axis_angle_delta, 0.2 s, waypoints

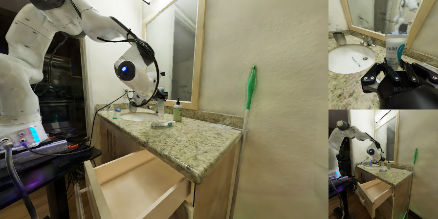R 432 -511 166, 94 5 -33, 9 -99 13, 46. Camera -176 -797 202, 91 39 -14, 40 -92 3

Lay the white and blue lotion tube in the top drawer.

position: -8.2 -0.5 3.6; rotation: -0.64 0.71 0.27 18.6; gripper: 0.6
